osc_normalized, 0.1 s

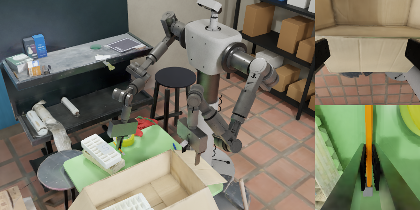R 619 -43 43, 27 -1 -96, -96 0 -27, 6. L 472 419 251, -1 0 -100, -3 -100 0, 94. Camera 1255 1299 1341, -46 -68 -56, -83 56 0

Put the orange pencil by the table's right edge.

[-0.004, -0.004, -0.043, 0.002, 0.004, -0.001, 0.98, 0.000, 0.000, 0.000, 0.000, 0.000, 0.000, -1.00]
